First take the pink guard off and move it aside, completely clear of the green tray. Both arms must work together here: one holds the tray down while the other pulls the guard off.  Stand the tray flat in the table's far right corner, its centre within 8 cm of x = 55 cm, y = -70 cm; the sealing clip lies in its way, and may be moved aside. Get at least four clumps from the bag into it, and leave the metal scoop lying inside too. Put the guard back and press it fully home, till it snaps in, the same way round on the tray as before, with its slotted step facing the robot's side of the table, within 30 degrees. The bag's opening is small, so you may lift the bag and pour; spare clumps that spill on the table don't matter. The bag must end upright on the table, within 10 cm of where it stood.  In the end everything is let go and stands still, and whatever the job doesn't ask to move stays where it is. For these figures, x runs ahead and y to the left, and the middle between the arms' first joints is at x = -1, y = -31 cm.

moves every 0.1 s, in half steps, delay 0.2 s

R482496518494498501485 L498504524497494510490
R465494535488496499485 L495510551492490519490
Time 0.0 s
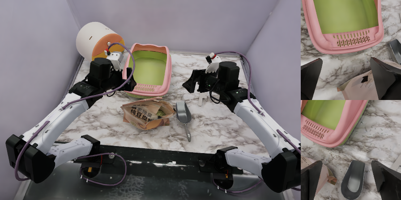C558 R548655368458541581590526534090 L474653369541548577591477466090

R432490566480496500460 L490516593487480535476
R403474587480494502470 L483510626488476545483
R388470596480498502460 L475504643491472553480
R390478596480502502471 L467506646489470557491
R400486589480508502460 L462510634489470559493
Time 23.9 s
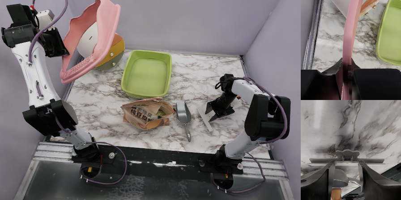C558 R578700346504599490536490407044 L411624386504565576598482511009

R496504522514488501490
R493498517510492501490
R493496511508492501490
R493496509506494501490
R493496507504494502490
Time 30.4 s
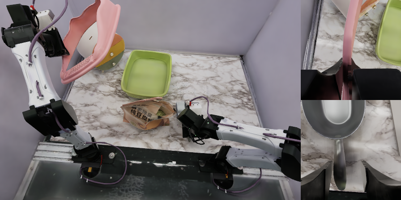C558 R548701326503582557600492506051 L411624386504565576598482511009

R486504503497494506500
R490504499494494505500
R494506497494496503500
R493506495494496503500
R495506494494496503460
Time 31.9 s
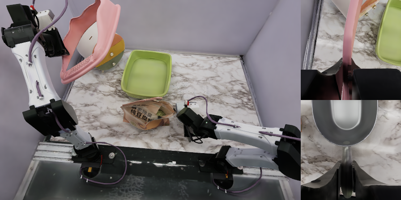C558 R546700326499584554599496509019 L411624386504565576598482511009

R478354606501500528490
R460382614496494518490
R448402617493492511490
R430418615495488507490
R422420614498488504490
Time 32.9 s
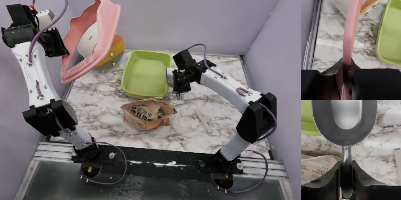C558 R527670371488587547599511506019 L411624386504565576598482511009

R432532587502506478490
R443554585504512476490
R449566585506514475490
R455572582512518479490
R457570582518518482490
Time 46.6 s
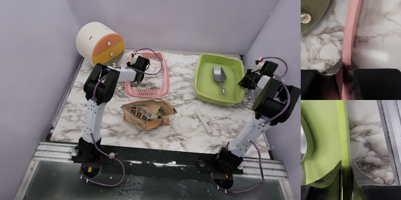C558 R635695400514566574593516468013 L465703423459551575588543519009

R502492502 L494504497
R502492502 L496504496
R502492502 L496504496
R500494502 L496504496
R500492502 L496504496
R500494502 L496504496
R500494502 L498504496
R500494502 L498502496
R500494502 L498502496
R500494502 L498502496
R500494502 L498502496
R500494502 L498502498
R500494502 L498502498
R500494502 L498502498
R500494502500500500538 L498502498496502502540
R500494502502500500538 L498502498496502502540
R500494500500500500533 L500502500498502500540
R493504493 L511496507502504496512
R491508489494500505500 L513494509501504494508
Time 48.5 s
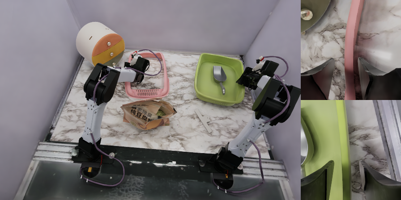C558 R637694402516563576594515468050 L464704422457551574587546519049

R491508487494500505500 L513496509501504494500
R491508489494500505500 L515498509501504492500
R493510489494500505500 L515498509501504492500
R493512491494500503500 L515498509501504492500
R495484490 L525472506501504494500
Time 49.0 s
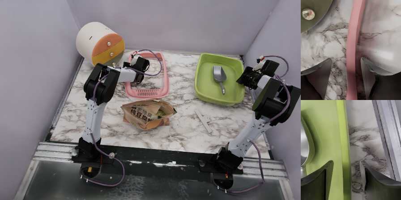C558 R636693401516564575593515468050 L463703422456551574586547520055

R495456488 L534448503501504494500
R477406488498492496500 L537400491
R461364489499486490500 L542358478502498496500
R428350482498476482500 L513330449499500490500
R399362475494466476500 L479310426497500486500
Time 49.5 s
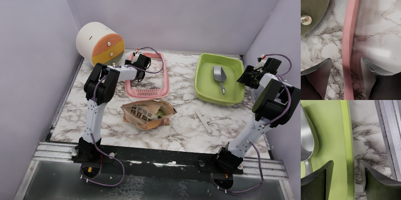C558 R633680399514564575594515470050 L470696422460555574588545514056

R380394459490460473505 L432322396494500482482
R377416449483456471505 L409348380490500481482
R378432439483456469500 L391394365486502479466
R382432434485456469500 L389428355480504480478
R379436429489454469500 L398444351484508479467
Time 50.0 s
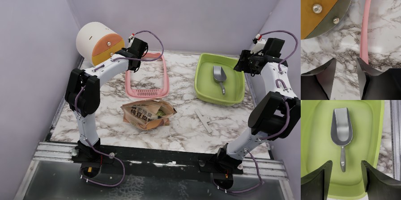C558 R611655394505562578600501492054 L463665407470559575594534511033

R379436427491452469500 L408442352488512477480
R379444425491450469500 L412436353496514476489
R379450423493450468500 L415430357502516476500
R380458420493448470500 L421434357506518477500
R380464418493448472500 L427440356508522479500
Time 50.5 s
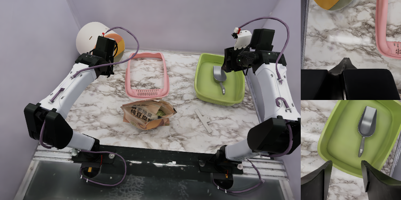C558 R585639380491562578596484524054 L443650381484565574598516506000

R382464416496448474500 L438454367507522483500
R380466416498446476500 L447466380503524488500
R382470414500444478500 L470484408499524490500
R384472414502444482500 L486488429497524492500
R382474414505442484500 L504482453501524494500
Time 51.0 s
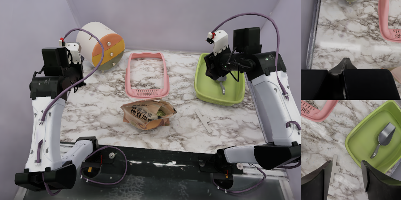C558 R559627362469562572578473557054 L426637357493559580600503506000

R380472416507440485500 L511480467506522495500
R376474419507440489500 L514484481506518499500
R375476423509440491500 L513488489506514501500
R365490430507440489500 L511488493504510504500
R356502435507440487500 L506486495504506504500
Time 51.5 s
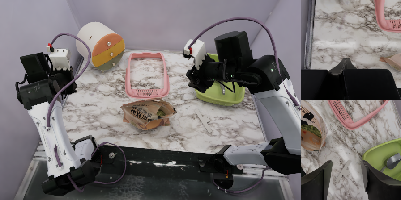C558 R535618342442558557546466582054 L425636351503560580600498498000

R345534450506442477500 L504486496504504504500
R342558460505444471500 L502488498504502504500
R348592486507450463500 L502490498
R356614505508456459500 L500494498
R375622521511464461500 L498494500
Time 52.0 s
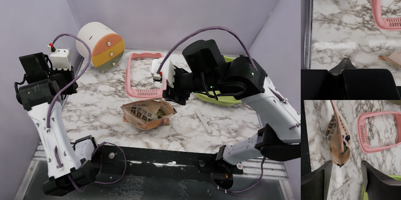C558 R508620328429563532508461592054 L426635350504560580600499495000

R390616526511468469500 L498498500
R414588528510478481500
R432568526509484491500
R452550520506490495500
R463544513503492494500
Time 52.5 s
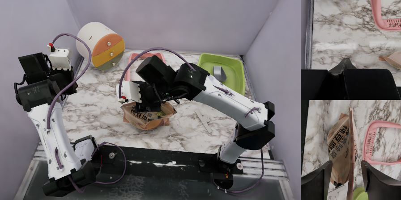C558 R493637331438575523485460590054 L426634350504559581600500495000

R469542511501494494500
R473544509501496492500
R475542508501496492500
R475544508501496492500
R479542508499496492500
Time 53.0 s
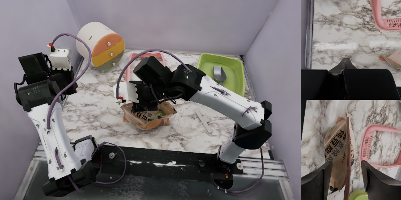C558 R490638332436574523484458589054 L426634350504559581600500495000

R488530505499498494500
R496510502
R500494500
R502492500
R504492500
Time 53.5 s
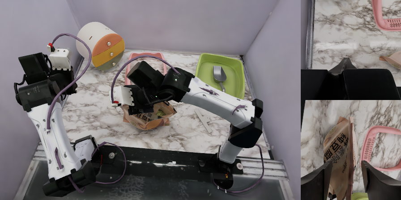C558 R488643333439576522481459589054 L426635350503559581600500496000

R504494500
R504494500
R504494500
R504494500
R504494500
R504494498
R504494500
R490506499
R474520500
R454542506500502500500
R435566510
R431582516
R435590518496504496500
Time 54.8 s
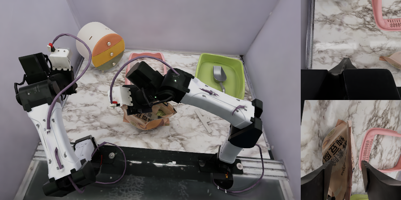C558 R484644333437574523482457588054 L426635350503559581600500496000

R449572515496506496500
R461552512
R471532509
R478526504
R482524502
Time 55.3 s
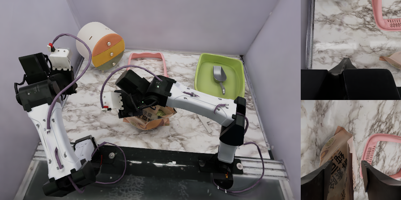C558 R477654335439575523482457589054 L426635350503559581600500496000

R486526501
R486526501
R486528501
R488524501498502498460
R492514501498500500460
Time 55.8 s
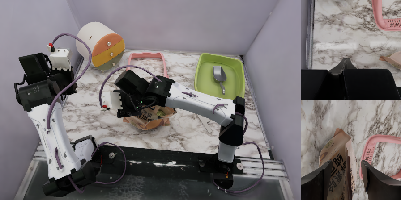C558 R476655336439575524482458589054 L426635350503559581600500496000

R498504500500500500460
R504506500498500498484
R506508497498500496491
R506508497498500496493
R506508497498500496493
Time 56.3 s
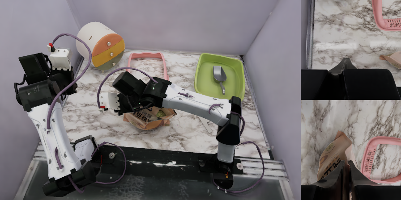C558 R474656336438575524483458589008 L426635350503559581600500496000

R506508497498500496493
R506508497
R506508497
R506508497
R506508497
R506508497
R506508497
R506508497
R506508497
R506508497
R506508497
R506508497
R506506497
R506508497
R513488507498502502493
R519470514497506506493
R537440535493514517493
R553412553492522527493
R573390574491530537493 L516506503499500494500
R584376585494536543493 L533514505499500490500
R590368584502536546493 L557524509500496482500
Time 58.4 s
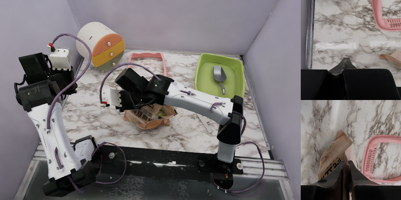C558 R480653343437573525495463593008 L427635350505559581600499494000

R586358581508534549493 L567528512502490478500
R580348583517534553493 L574528515503482472500
R574338588523534556493 L572522522505474467500
R569332594531534557493 L575520527507468463500
R567326596537534557493 L577518531508466459500
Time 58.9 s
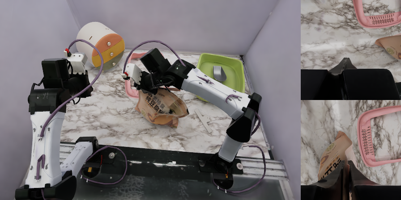C558 R498650359440570538525472593008 L446643350519559578598484488000

R567328598541534553493 L585516532510462455500
R569330600543534548493 L592514536512460451500
R573334600544534542493 L606512535513458449500
R577334601544536538493 L614514536513456445500
R566334590545530532493 L619516533513454445500
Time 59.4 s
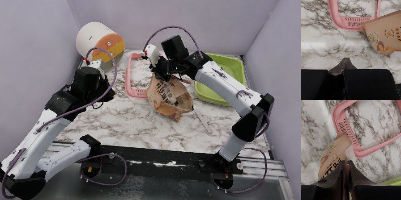C558 R510646374444564552547473584008 L466649351527554579593463494000

R554332582545526530493 L623520533513452445500
R528336562547516528493 L625516527515452444500
R506348544545508526493 L625510523517452442500
R494364527541502526493 L624506517519454440500
R490368523538500525493 L624504515520456438500
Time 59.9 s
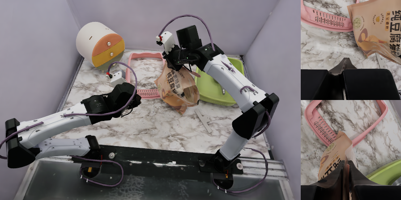C558 R522641385452561564561471574008 L495659351528547584581441506000

R490366523540498524493 L626506515520458438500
R490366523540498524493 L626506513520458438500
R490370523540498522493 L628502513520460436500
R492378521538498523493 L634486512520462432500
R493396517534498519493 L634478514521466426500
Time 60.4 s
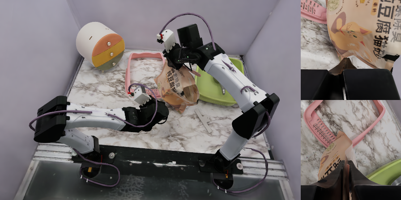C558 R521638385452558565563471572008 L522669349525534591561422513000

R495416512528498516493 L628484515519466426500
R495436509523498512493 L616504518518468430500
R495454509517498509493 L610518518514470432500
R495474511513500507493 L595526548513474439500
R495488512508500503493 L581530575511476445500
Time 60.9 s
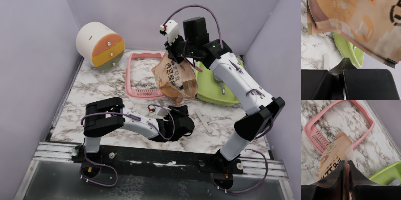C558 R521627386447547571564467569008 L548676350522518596526404512000

R495496511 L551510594508480459500
R495498509 L524492606508482473500
R495500509 L505474582505488486500
R495500511 L506472548505494491500
R497498510 L508486517
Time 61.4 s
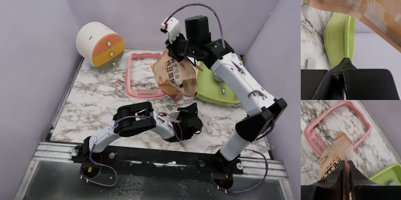C558 R520626387447545571564466569008 L558681363516510598501401510000

R495498511 L509498505503500506500
R495498509 L507504505501498510500
R495498509 L505506506501498510500
R495498511 L505506506501498510500
R497498510 L500510504499498510500
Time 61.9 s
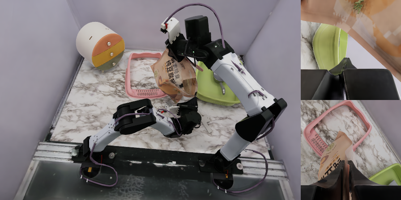C558 R520626387447545571564466569008 L559679365516508598497400509000

R495498511 L498510504499498508500
R495498511 L496506504
R495496509 L496502504
R495494511 L496500502
R495492511 L496498502
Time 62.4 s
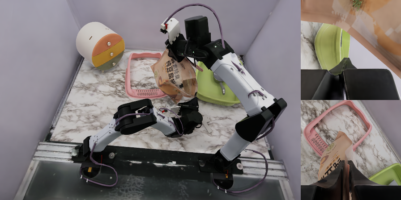C558 R520627386447546571564466569008 L560680365516509598502400509000

R495490511 L498498502
R495490509 L498496502
R493490509
R495490509
R495490509
R495490509504500504493
R495490509504500504493 L493494515
R495490509504500504493 L487490529
R495490509504500504493 L472490543
R495488509504500504493 L457488554
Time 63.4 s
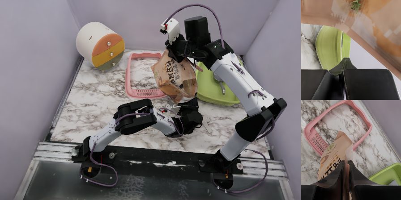C558 R521627386447546571564466569008 L559680366515509598502400509000

R499486508507500505493 L463488539
R505482506509500507493 L478482520502504496500
R514476503513502511493 L499462508503506490500
R526468496515502515493 L503456510505504488500
R533454487518502518493 L503454514505502486500
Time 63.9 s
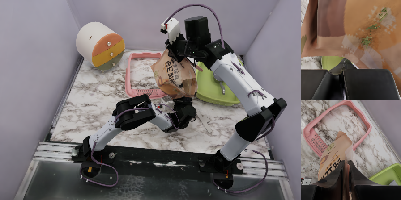C558 R521628388447544572565466568008 L554683374512511599504401510000

R540436480520500522493 L502450520507500483500
R540428478522500522493 L501444530506496481500
R538428480522500524493 L499442536508496481500
R537430485522500522493 L498442542508494481500
R537436487522500522493 L496446545508494481500
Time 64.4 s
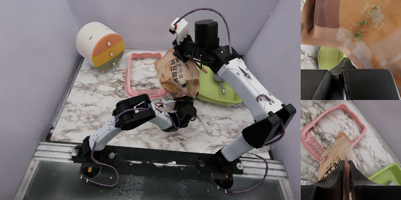C558 R528624388446535576568466565008 L555681375513510599501400510000

R537442487520500522493 L498446546508494481500
R537446487520502520493 L498448546508496481500
R537446485520502520493 L498446548510496479500
R535446485520500520493 L497444551512496477500
R537446485520500520493 L495442553514496477500
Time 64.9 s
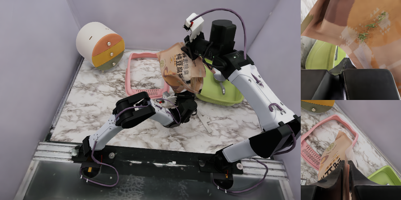C558 R536617387444521581573466559008 L556677381513507599496400508000

R537446485520500522493 L493440553514496477500
R537448483520498522493 L491440553516496476500
R534448479522498522493 L491438553518496474500
R532450479522498520493 L491436553520498472500
R532448477520498520493 L491434553520500472500
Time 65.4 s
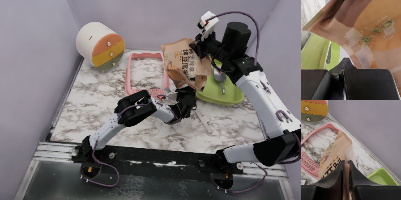C558 R543613388445509583577467555008 L558674386513502599491400504000

R530448479520496520493 L491428551520502472500
R532446479520496520493 L493422551522504472500
R532448477520496520493 L496420549524506472500
R532448477518498518493 L496418547524508472500
R532452477516498519493 L496418545524508472500
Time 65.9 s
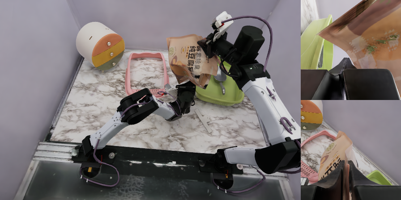C558 R550609387446498584580468551008 L560671392516496599485401498000

R528454477516498517493 L496418541524508474500
R518460478513496515493 L493422535520506476500
R514466479511496513493 L491428533520506476500
R510470481509496511493 L489430529518504478500
R512472481509496511493 L489430529518504478500
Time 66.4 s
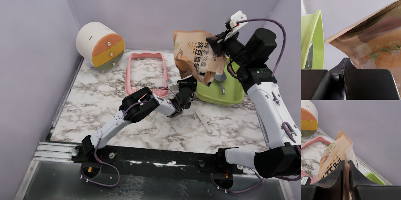C558 R557605386448491585583469547008 L562667397521489597479402493000

R514472481509498511493 L488430527518504478500
R508474481507498511493 L484430524516504478500
R509474483507498511493 L484430526516504478500
R509476483507498511493 L482430526518504478500
R509478485507498511493 L484430526516502478500
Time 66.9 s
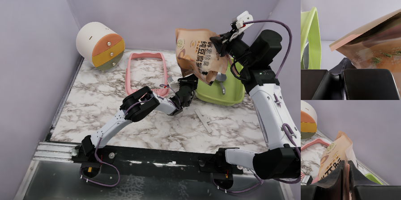C558 R560604385448487584583470547008 L564666399524486596477403492000

R505480486505498510493 L484432520516502480500
R501480484505496510493 L480436518514500481500
R499482486503496510493 L477436516514500481500
R499482486503498508493 L477438516514498481500
R497482486503498508493 L478438518514498481500
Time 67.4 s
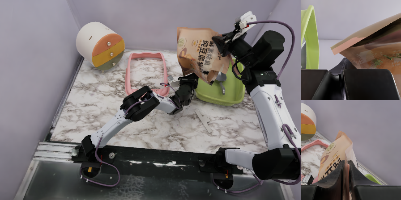C558 R561603385448486584583470546008 L564665400525485595476403491000

R497484486503498508493 L477440516512498481500
R497488486501498508493 L479446512511498483500
R495496492499498506493 L483458508509498487500
R498508498494498505493 L486472505505498491500
R498514502492498505493 L490482505
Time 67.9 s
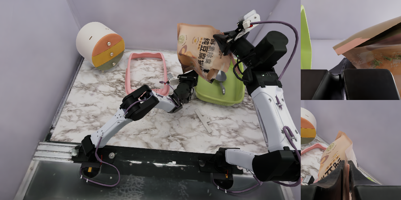C558 R561599383448481583584469545008 L563660401525478594470406486000

R498518502492500503493 L494486503
R498518504492500503493 L496490502
R498518502492500501493 L496490502
R500518504492500501493 L496490502
R500518504492500501493 L496490500
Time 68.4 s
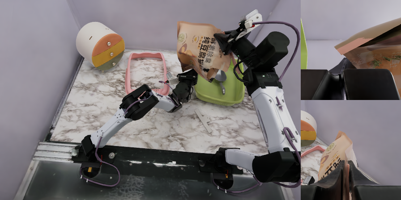C558 R561599383448480583584470545008 L562659401525477594469406486000

R498518504492500501493 L496490500
R498518504492500501493 L498490500
R500518504492500501493 L496490500
R500518504492500501493 L498490500
R500516502492500501493 L496490500
R498516502492498501493 L496490500
R500516502492500501493 L496490500
R500516502492500501493 L496490500
R500516502492500501493 L498490500
R500514502492500501493 L496490500
R500512502494500501493 L496488500
R498510502 L496486500
R496508500 L498484498
R498506500 L498484498
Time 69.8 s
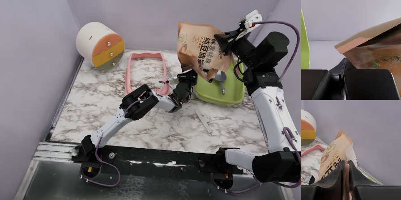C558 R562600383449481584585471545008 L562660402524479595470405486000

R496506500 L498484498
R496504500 L498482496
R498504500 L500482496
R498504500 L500482496
R498504500 L500482496
R498504500 L500484496
R498504500 L500484496
R498504500 L500484496
R498504500 L500484496
R498504502 L498486496
R498506502 L498486498
R498506502 L498488498
R498506502 L500488498
R498506502 L500488496
R498506502 L500490496
R498506502 L500490496
R498506502 L502490496
R508504501498500502493 L504486502504502496500
R518504500500500502493 L509482507506506495500
R536504497503502506493 L516476517510508495500
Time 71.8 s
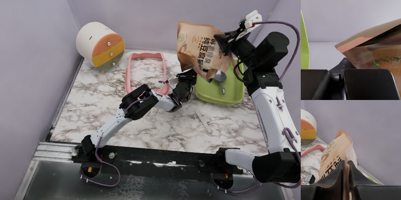C558 R561600383449481584585471545008 L562660402523479595470406486000

R550506493503502508493 L524472524513512493500
R564508492499506506493 L533468531520512496500
R570518496490508503494 L537474535522510498500
R575540503478508500494 L536494539522506504500
R577560509466510497493 L532514545519502510500
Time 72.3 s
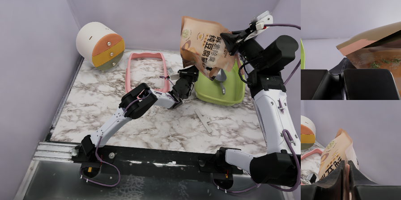C558 R568594380450472582586472542008 L565652404530471591470407480000

R577572511457510496493 L526522548520498516500
R577570511455510494494 L526520548520496518500
R573572507457508494494 L526520542520494520500
R573576505457506494494 L527524536520494522500
R568584500459504494494 L525532530518496524500
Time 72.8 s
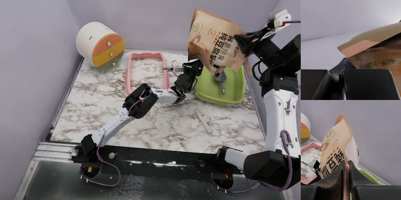C558 R581597378455483588588477541008 L571649410533462586477408468000

R568588498461504495494 L524538526518496526500
R564590496466502497494 L522540524518498526500
R560588493470500499494 L524538522518498526500
R554584493472498499494 L524536518518500524500
R551582491476498498494 L523534514516500525500
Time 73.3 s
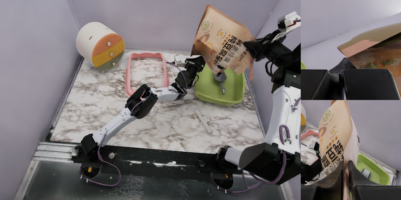C558 R591604376459497591590484540008 L574648414537456582491410456000

R547582492478496500494 L523534510516500523500
R547582492480496502494 L525536506514500523500
R545586492484496503494 L524538504514500523500
R543590492486494505494 L526542500514502525500
R541590492489494507494 L526540498514502525500
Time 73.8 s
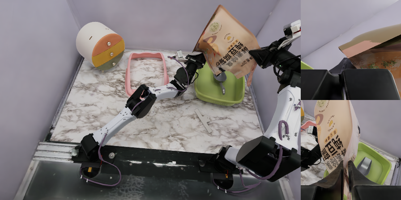C558 R599612373460504592591489540008 L575647416542453578504416446000

R537582493493492509494 L526532494516504523500
R534572493499490508494 L525524492516504523500
R530562493503490506494 L527522490516504521500
R522546498504490502494 L527522486511504515500
R518536498508490499494 L527518486511504513500
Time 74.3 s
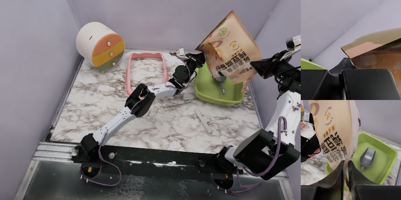C558 R606624370461506592592501539008 L576649418548453574518423439000

R514528501510490497494 L525518484509504511500
R514528499510490495494 L527516484509506511500
R512524499510490495494 L528518481507506511500
R512520499509490493494 L528516481507506509500
R512520499511490493494 L528514481507506511500
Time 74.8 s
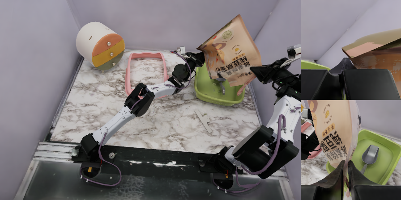C558 R608629369461503592592507539007 L576649418551452571523428435000

R512520499511490493494 L528512481507506511500
R510518501511490491494 L528512481505506512500
R508512501511490489494 L526512482505506508500
R506506501511490487494 L526512482503506506500
R506504501509490487494 L528512479500506504500
